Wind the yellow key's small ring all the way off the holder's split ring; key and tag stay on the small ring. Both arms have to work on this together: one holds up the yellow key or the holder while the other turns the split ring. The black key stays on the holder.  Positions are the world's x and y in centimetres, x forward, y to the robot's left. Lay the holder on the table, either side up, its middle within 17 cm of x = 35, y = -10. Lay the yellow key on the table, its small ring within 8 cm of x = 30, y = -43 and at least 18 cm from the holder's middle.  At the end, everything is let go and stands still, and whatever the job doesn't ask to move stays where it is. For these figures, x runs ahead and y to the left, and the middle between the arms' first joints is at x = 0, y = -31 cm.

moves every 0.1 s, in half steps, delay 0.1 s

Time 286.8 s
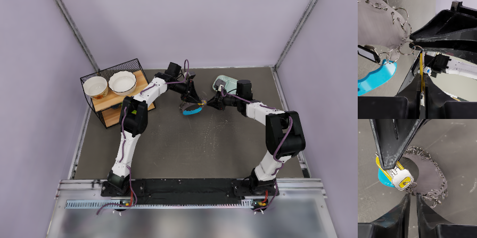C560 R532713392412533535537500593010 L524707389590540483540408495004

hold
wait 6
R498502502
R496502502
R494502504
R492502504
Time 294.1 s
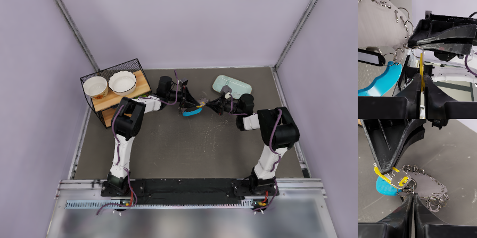C560 R531713391411506545545501589003 L522710388599517499517402503004

R500498502 L498496506
L500500504
L502500504
L502502504
hold
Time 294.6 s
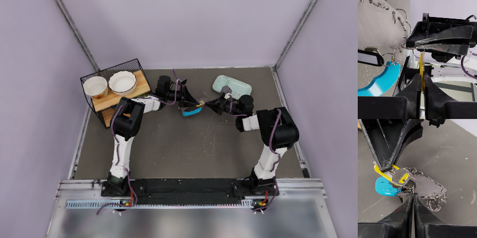C560 R530712392412504547547501588003 L522709388599516500516401502004

hold
hold
hold
hold
hold
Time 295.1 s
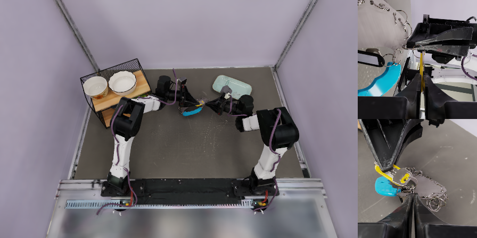C560 R530712392412504547547501588003 L522709389599517501517401502004

R498502498493500488498
R498502500487500477498
R498498502482500467498
R500496504478500459498 L500496498
R498498504476500455498 L500496498
R498500498477500453498 L500496498
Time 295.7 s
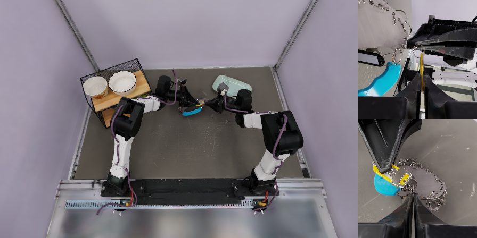C560 R530713393414519546548502588003 L522709389599517501517401503004

R500504492475500453498 L500494498
R505504490476500455498 L502494500
R511500491484500465498 L502492498
R513498491491500475498 L502492498
R513496489495500486514 L502492498
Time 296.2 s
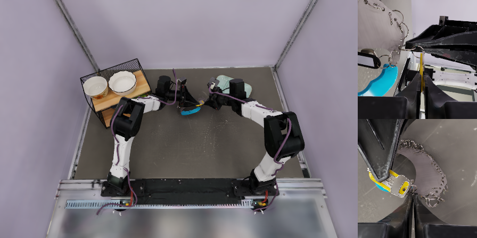C560 R528713393420544541547502588003 L522709389599517501517402503004

R510494493497500490507 L502490498
R512490493500502498505 L504488498
R508480496508500506500 L504488498
R508474498515498517500 L506490498
R506474494519498525500 L508490498
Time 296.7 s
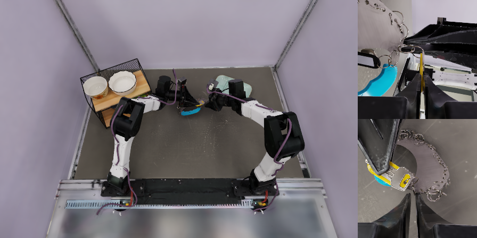C560 R530716392422548541548503588008 L522709389598517501517402503004

R508472494520498533500 L510492497
R504466498524496537500 L510494497
R498456500526494537500 L510496497
R494454502524494533500 L508496496
R492458502519494525500 L508496496
